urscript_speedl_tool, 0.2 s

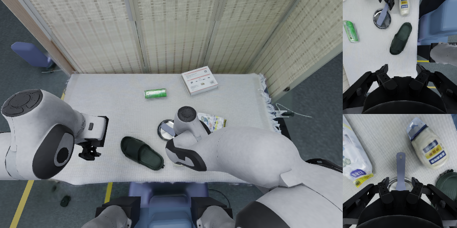R 59 826 213, -1 100 1, -58 1 -81, 68. L -269 582 122, 3 100 -3, -1 -3 -100, 85. Camera 887, 1 92 39, 100 -1 0

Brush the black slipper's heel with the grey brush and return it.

speedl(in_tool([-0.001, -0.001, -0.178, 0.00, 0.00, 0.00]), a=5) # right
rq_move(18) # right
speedl(in_tool([0.000, 0.000, 0.000, 0.00, 0.00, 0.00]), a=5) # left
rq_move(0) # left
